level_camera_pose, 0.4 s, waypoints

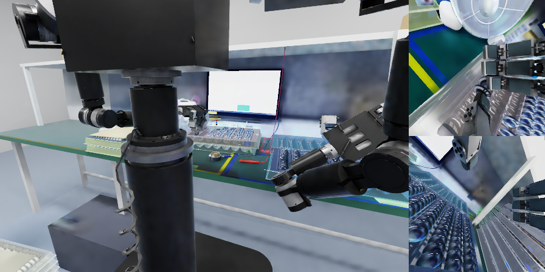R 476 148 617, 37 35 86, -92 0 40, 114, tips -112 -40 144, -161 -174 131, -137 -196 130, -109 -215 123. L -40 287 1100, -11 99 10, 36 -5 93, 7, tips -109 72 126, -93 92 117, -62 99 113, -41 120 109. Camera 353, 0 28 96, 100 1 0
R619537404537535586408500540114t500500500i500500500m500500500r500500500 L490572525489599510536495593007t500500500i500500500m500500500r500500500

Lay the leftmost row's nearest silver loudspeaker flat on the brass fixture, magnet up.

R618537404537535586408500540114i501501500r500501500 L490567525489599510536495593006r500501500
